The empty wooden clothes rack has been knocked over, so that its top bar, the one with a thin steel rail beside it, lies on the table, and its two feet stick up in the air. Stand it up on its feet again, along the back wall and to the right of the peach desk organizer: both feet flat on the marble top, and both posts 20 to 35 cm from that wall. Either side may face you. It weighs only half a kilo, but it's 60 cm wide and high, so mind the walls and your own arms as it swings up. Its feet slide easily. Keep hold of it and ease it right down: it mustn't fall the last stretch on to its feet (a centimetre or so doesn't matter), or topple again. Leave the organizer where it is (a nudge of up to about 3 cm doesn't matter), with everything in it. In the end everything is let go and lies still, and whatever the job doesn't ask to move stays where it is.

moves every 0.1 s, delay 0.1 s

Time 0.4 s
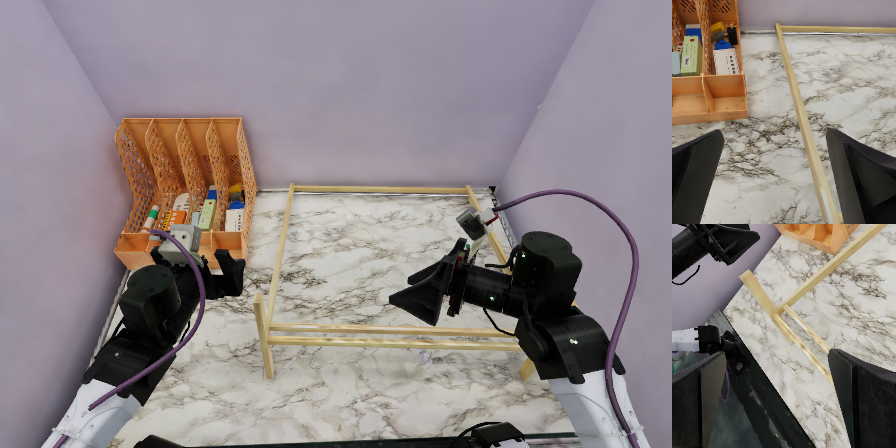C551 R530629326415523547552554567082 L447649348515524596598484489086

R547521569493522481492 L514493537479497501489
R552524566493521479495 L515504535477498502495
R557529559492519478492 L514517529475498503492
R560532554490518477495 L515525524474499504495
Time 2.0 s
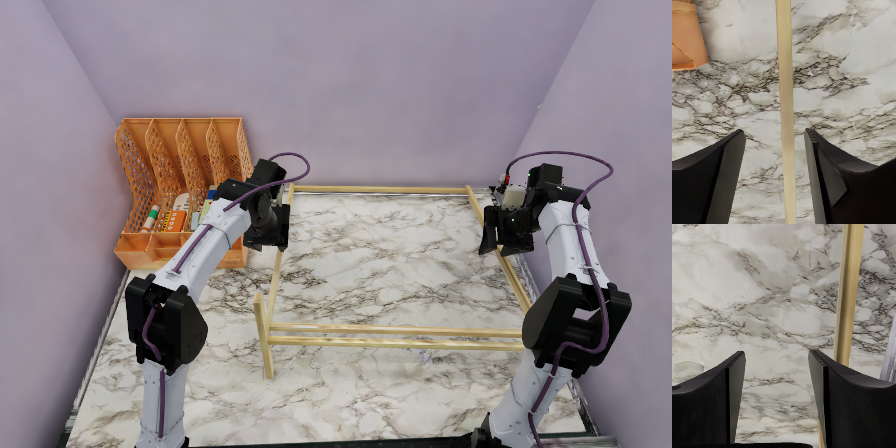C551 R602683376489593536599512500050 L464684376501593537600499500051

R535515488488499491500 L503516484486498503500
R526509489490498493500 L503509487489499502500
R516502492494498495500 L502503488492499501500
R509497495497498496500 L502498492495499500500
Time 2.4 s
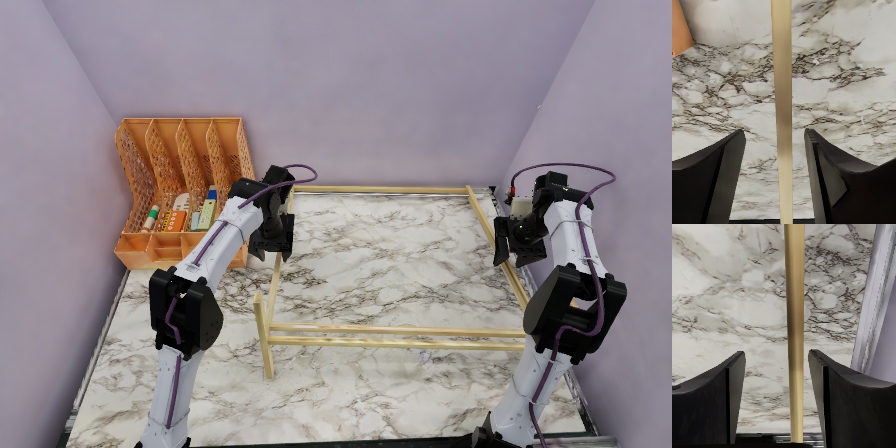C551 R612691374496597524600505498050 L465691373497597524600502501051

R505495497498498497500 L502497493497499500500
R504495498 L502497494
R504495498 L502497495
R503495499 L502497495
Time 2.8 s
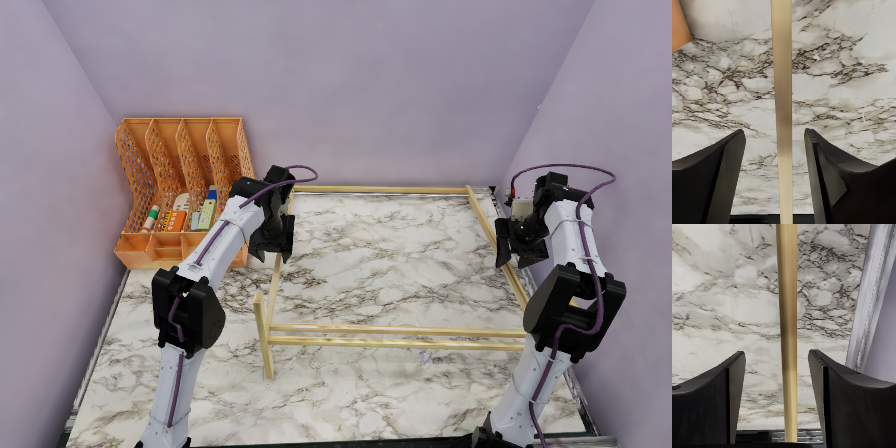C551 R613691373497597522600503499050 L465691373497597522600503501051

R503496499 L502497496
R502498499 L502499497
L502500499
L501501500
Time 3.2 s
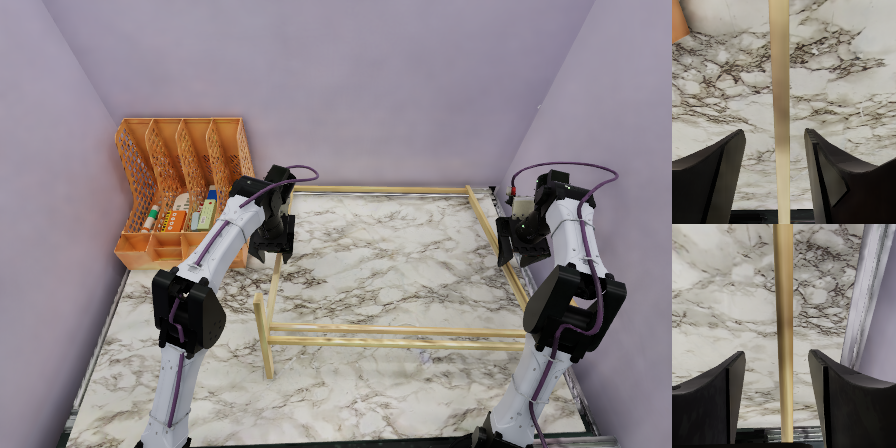C551 R614690373498598522600502500050 L465690371497598521600503502051

hold
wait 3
R502508505 L500507505
R503516509 L501515509
R505527515 L502527514
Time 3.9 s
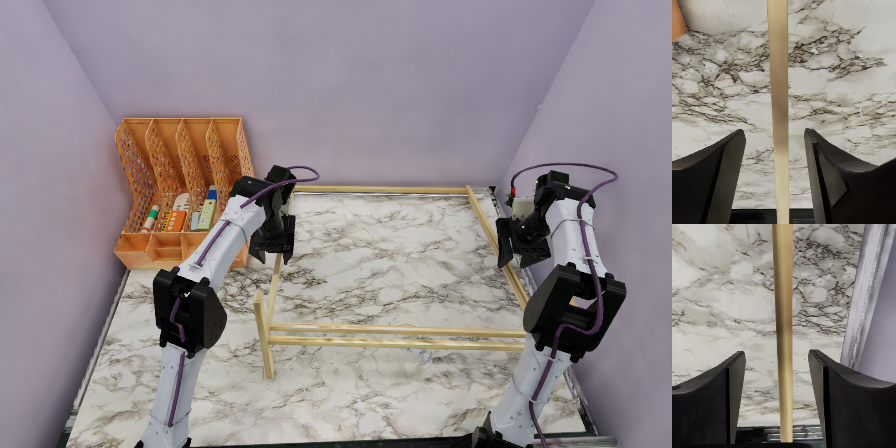C551 R614691372498598521600502500050 L465691371497598520600503502051

R506535520 L503535520
R505536522 L502536521
R503533521503500500500 L501534520
R501525518504500500500 L500525517
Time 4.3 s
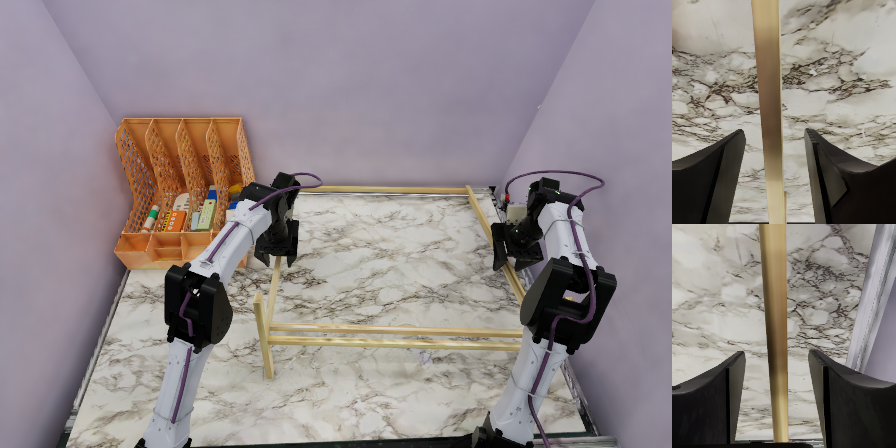C551 R615701376497598519600503500050 L467701375497598519600503502051

R500519515504501500500 L500518515
R499512510503501500460 L499509512503501499460
R497509505501501500460 L498505509503501500460
R497508502500501501460 L497501508503501500460
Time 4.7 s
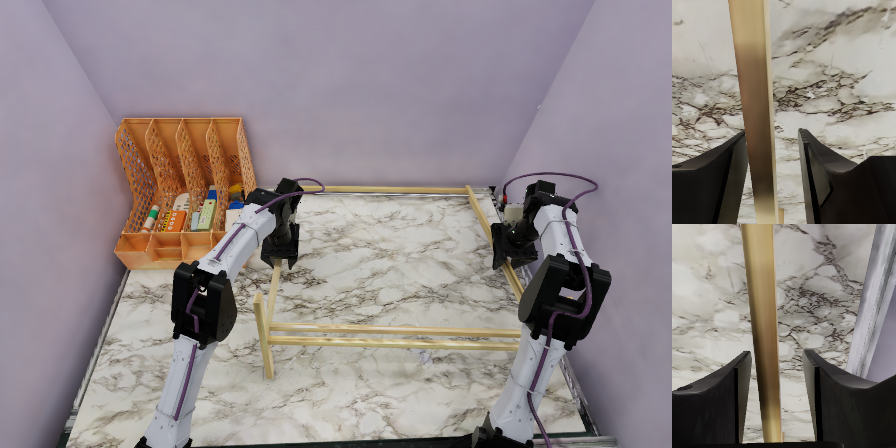C551 R617704380498598522600502500027 L468707377497598519600503502027

R496507501500501501487 L498501506502501499486
R496507501500501501487 L498500506502501499487
R496507501500501501487 L498500506502501500487
R497507500 L498500506502501500487
R498502497 L498495503503501499490
R498496494502501501490 L498489499504501499490
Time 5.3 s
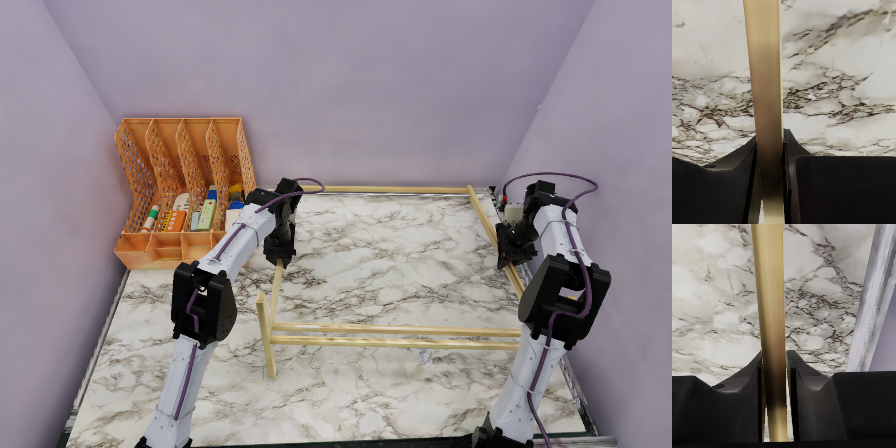C551 R617705380498597523600502500014 L467707378497598519600503502014

R498486488504500501490 L499479493507501499490
R498476483506500501490 L499469488509500500490
R496461478509499501490 L499455482512500500490
R497447477512499501490 L501441480515500500490
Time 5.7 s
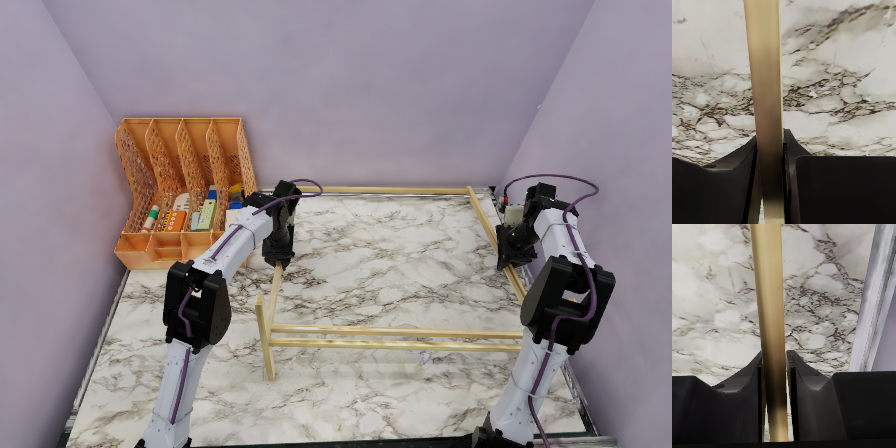C551 R616704378499597525600501499014 L467706376497598521600502501014

R500433484519499500490 L501427487521499499490
R501421496525498499490 L502418494526499498490
R501423505526498498490 L502424500526498498490
R501433509525497498490 L501435501523498498490
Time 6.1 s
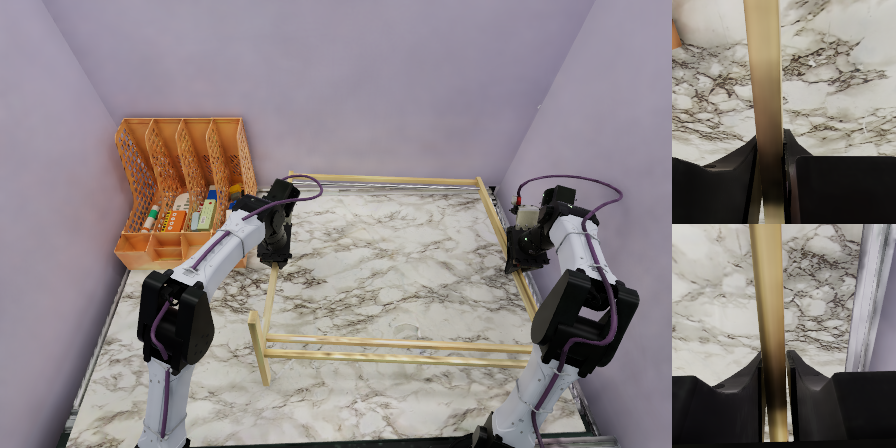C551 R616693372497594534600504499014 L467693371497594534600503500014

R501454508518498498490 L501454501516498498490
R501470506512498498490 L501470499510498498490
R501477504508498498490 L501479499507498498490
R500478504508498498490 L500480498506498498490
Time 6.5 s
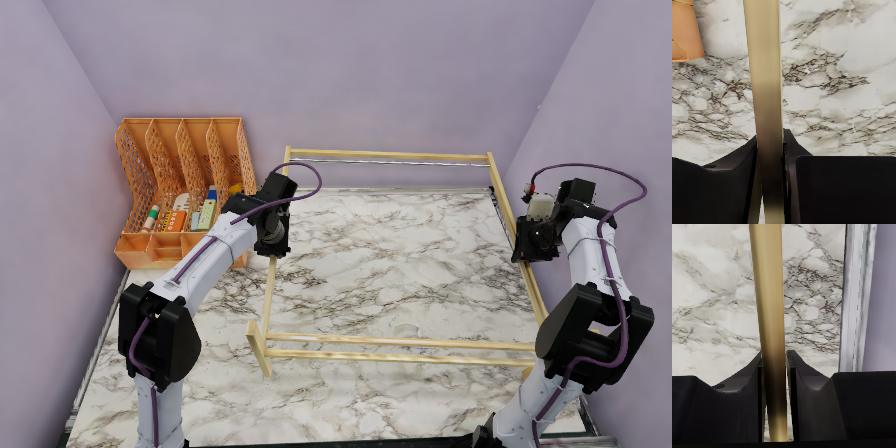C551 R616684373497589545600504499014 L467684372497589545600503501014

R500477503507498498490 L500480498506498499490
R500478503507498498490 L500479497506498499490
R500478503507498498490 L500479498506498499490
R500479503507498498490 L500482499505498499490
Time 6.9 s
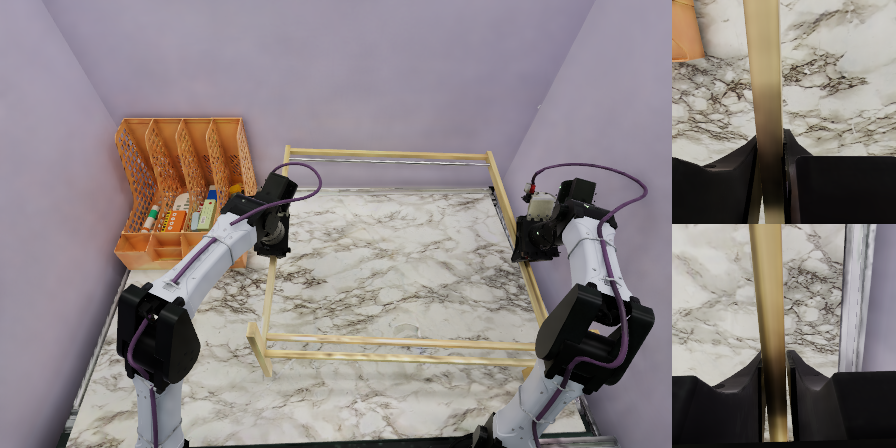C551 R616683373497589546600504500014 L467683372497589546600503501014

R501484503505499498490 L501488500503499499490
R501493503502499498490 L501496501
R502501503 L501502501
R501503502 L501504502
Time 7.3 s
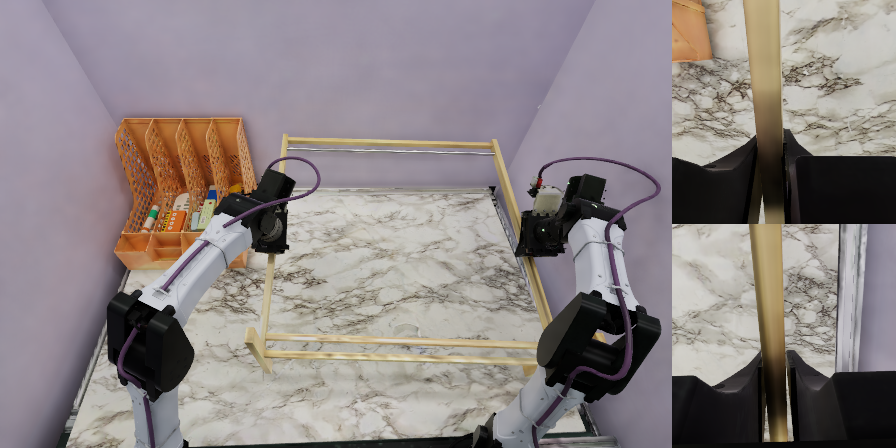C551 R616677373497586551600503500014 L467678371497586550600502502014

R502503502 L501504501
R502503502 L501503501
R503503502 L501503501
R503503501 L501503501
R503504501 L501503502
R502505500 L501503502
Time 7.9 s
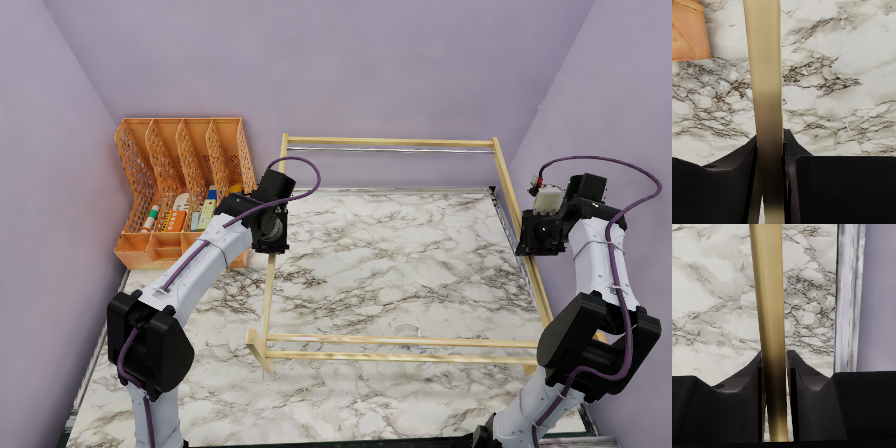C551 R616676374497585552600503501014 L467678371497586550600502503014

R501505500 L500503502
R501504499 L500502502
R501502499
hold
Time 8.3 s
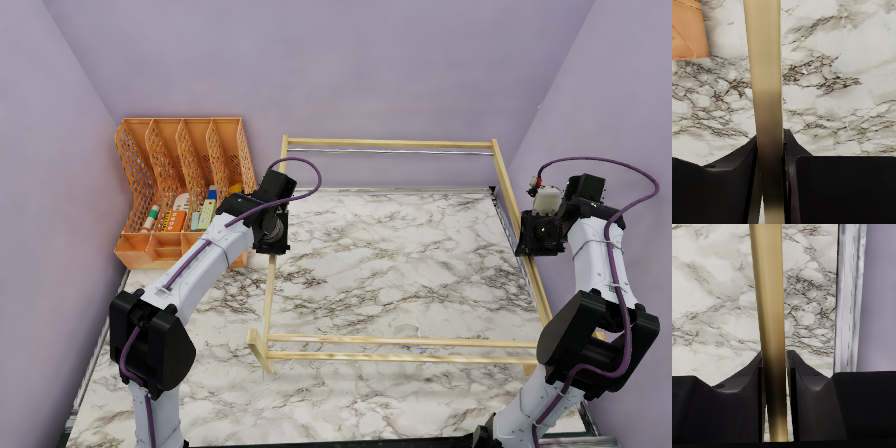C551 R616678374497586551600503501014 L467679371497587549600502503014

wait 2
R500492501504500500490 L501492501504500500490
R500485502507500500490 L501485501507500499490
R499472506513499500490 L500473503513500499490
R499460509518499499490 L498461505519499499490
R497446515525498499490 L497447508526499499490
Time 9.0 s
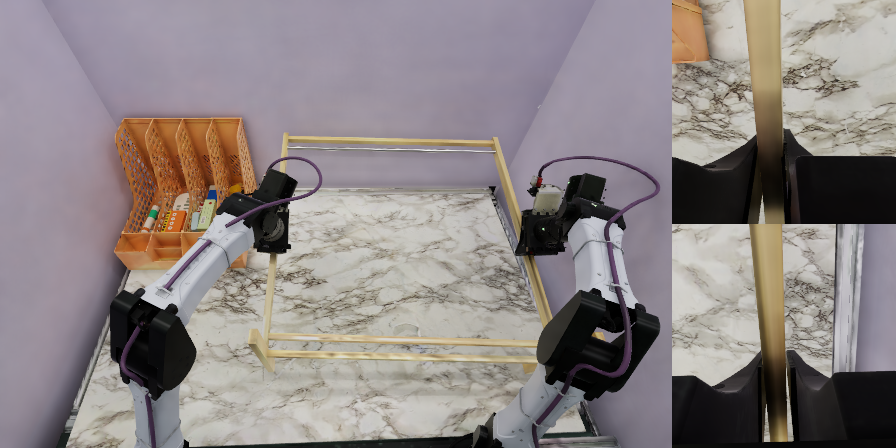C551 R617676375498585553600502501014 L468678372497586551600501503014

R496437519530498500490 L496435511530498500490
R495437524533498501490 L495433516533498500490
R495440528533498501490 L495436520534498500490
R495446531533498501490 L495444523534498500490
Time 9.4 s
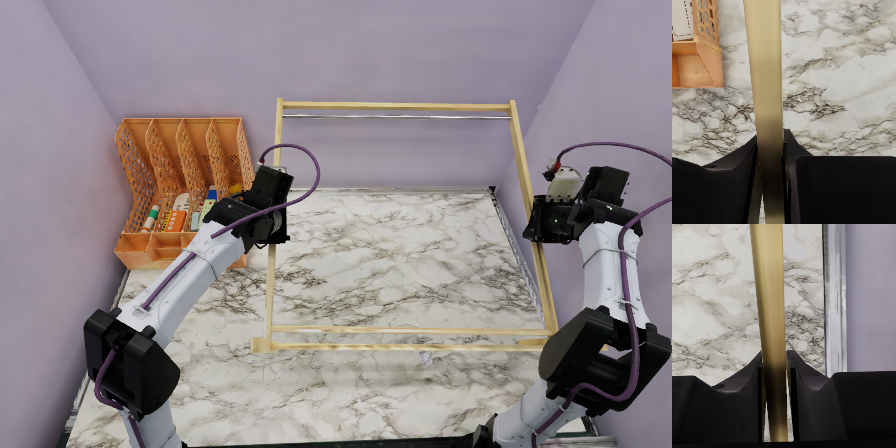C551 R617662379497570571600501503014 L468664375497572570600500504014

R496449533534498501490 L496446525534498500490
R496452535535498502490 L496448529535499501490
R496450536536499502490 L496447531537499501490
R495449536538499501490 L496448532538500500490
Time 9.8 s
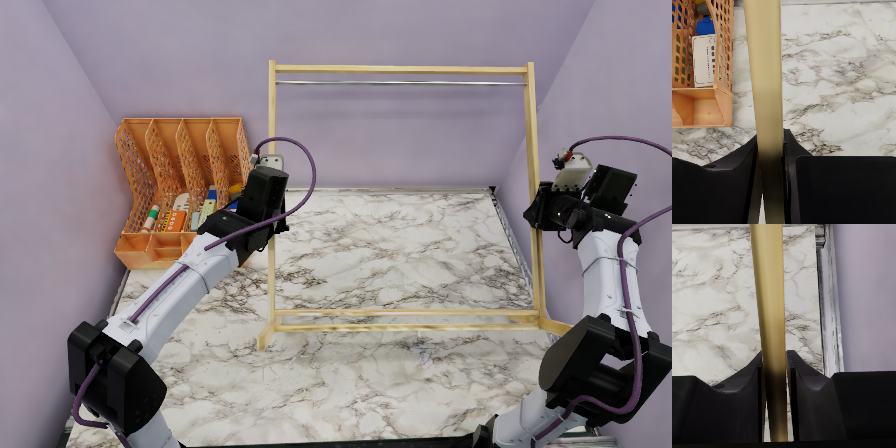C551 R617653387496552586600501504014 L467656382495553585600500505014

R495448535539499501490 L495448532539500500490
R494451534540499501490 L494451532539499500490
R494455534540499501490 L495452531540500500490
R493462534540499502490 L493458531540500500490
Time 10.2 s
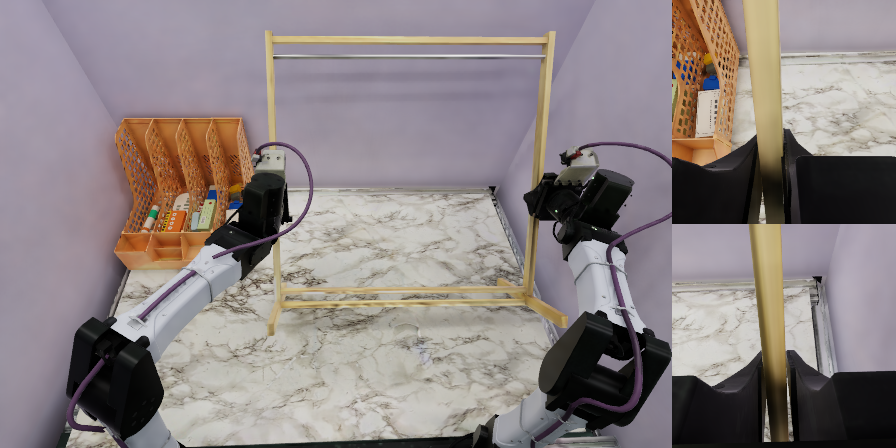C551 R618647395497527596600500503014 L469651391496528596600499504014

R492469535540498502490 L493467532540500500490
R493481531539498501490 L494479529539500500490
R494487525538499501490 L495488524538500499490
R493496514536499502490 L494493513537500500490
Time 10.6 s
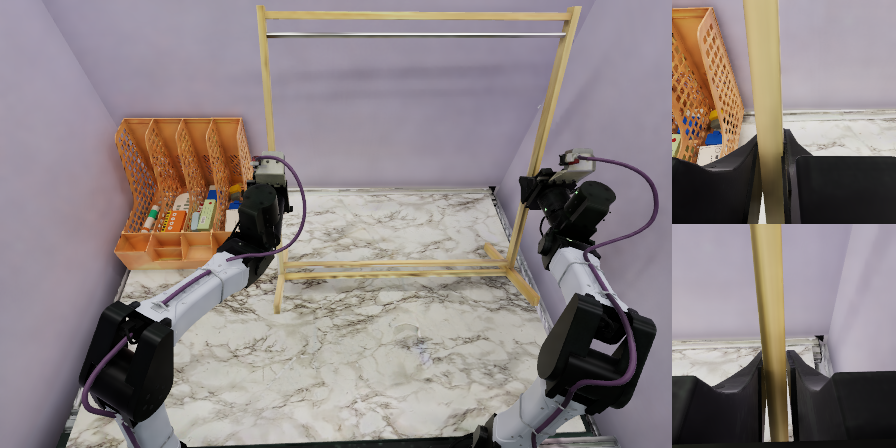C551 R617643404496496600600499504014 L468647400496498600600499504014

R493504507533499502490 L494501506534500500490
R493509500528499502490 L493506499529500500490
R493512497522499502490 L494510495524500501490
R492514495515499503490 L492512493516500501490
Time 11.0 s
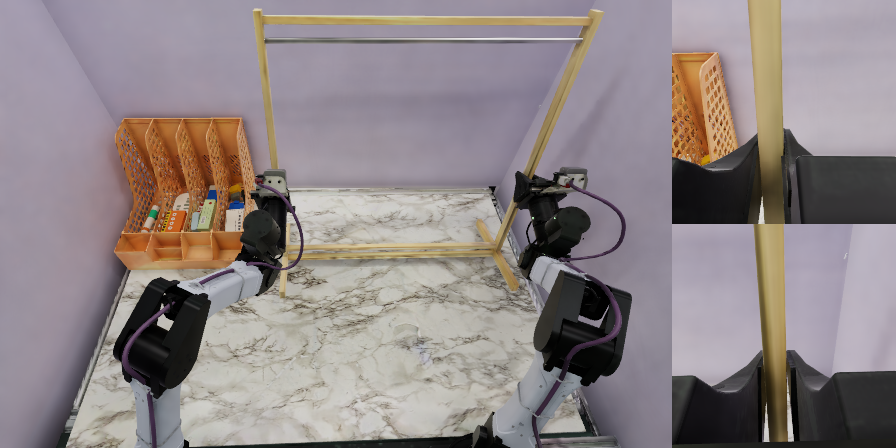C551 R617645408496468595600498503014 L468648405496470595600497504014

R491515495509498503490 L492513493510500501490
R491512494505498503490 L492511493505500501490
R491513495502498503490 L492512494
R492515496501498503490 L492514495
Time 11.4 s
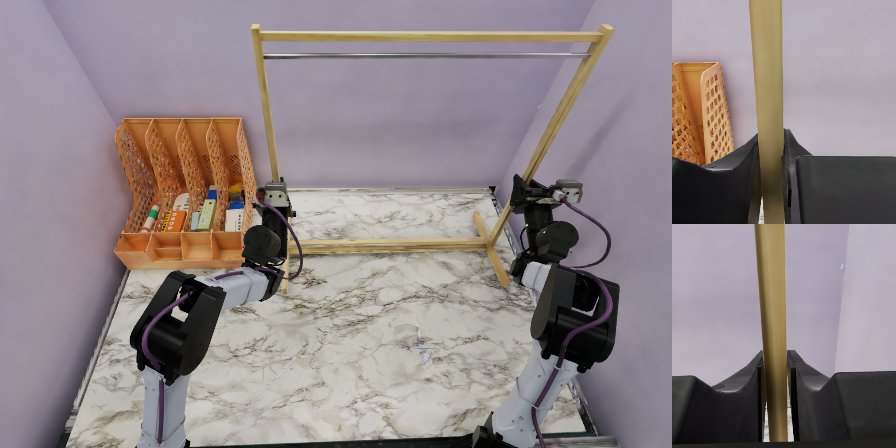C551 R617647407497459591600498502014 L468650404496460592600497503014

R492515497500498503490 L493515496
R492517497500498503490 L493517496
R492519498499498503490 L493518496
R492520498498498503490 L493520497
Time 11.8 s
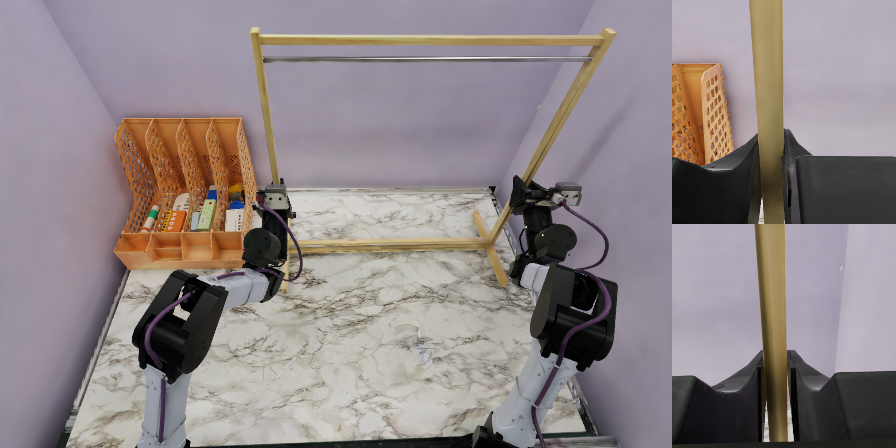C551 R617647407497457590600498502014 L468650404496459591600496503014

R492521498498498503490 L493520497
R492520498497498503490 L493520497
R492519499497498503490 L493519497
R492519499496498503490 L493519498497500502490
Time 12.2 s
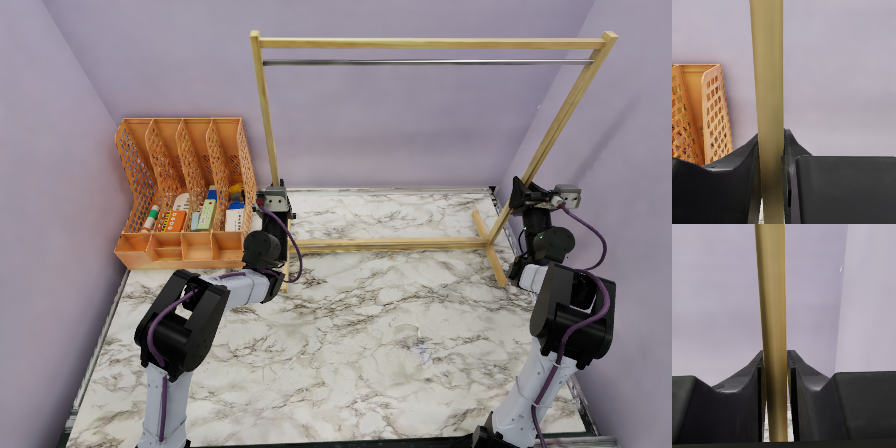C551 R617648406497455589600498502014 L468651403496457590600496503014

R492519499496498503490 L493519498497500502490
R492519499496498503490 L493519498497500502490
R493518500496498503490 L494518499497500502490
R495517502495498503490 L496517501496500502490
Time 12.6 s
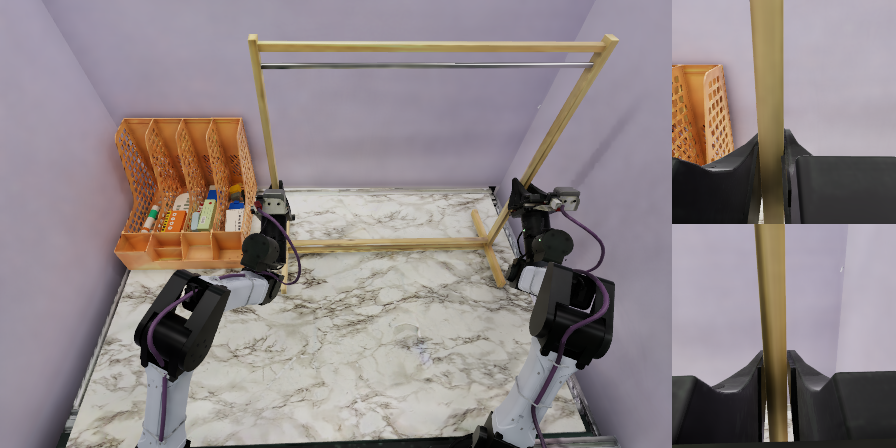C551 R616648405497454589600498502014 L467651402496456590600496503014

R497516503495498502490 L498515502496500502490
R498515504495498502490 L499514503495500502490
R499515504495498502490 L500514504495500502490
R500514504495498502490 L500514504495500502490
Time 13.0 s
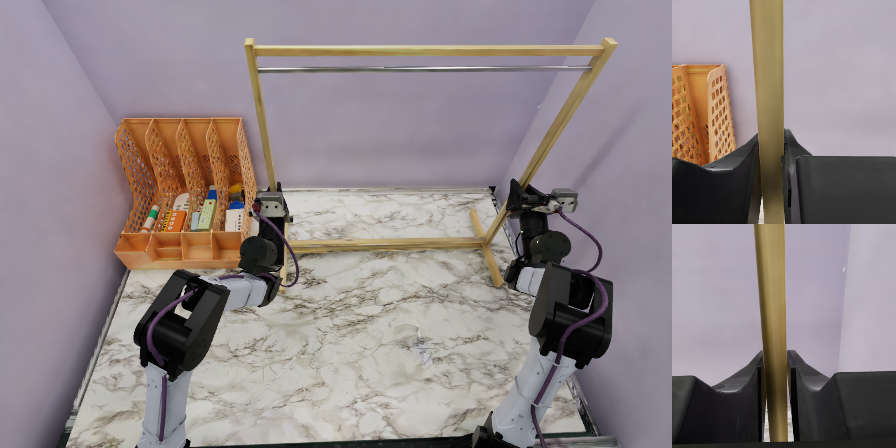C551 R616649405497454589600498502014 L466652402496455589600496502014

R500514504495499503490 L500513504495499502490
R500514504495499503490 L500513504495499502490
R500512503496499502490 L500513504495499502490
R500512503496499502490 L500511503496499501490
R500510502496499502540 L500509503496499501540
R500508502496499502540 L500507502496500501540
R500504501497499502539 L500504501497500501539
R500479496505500499507 L502481495504500498507
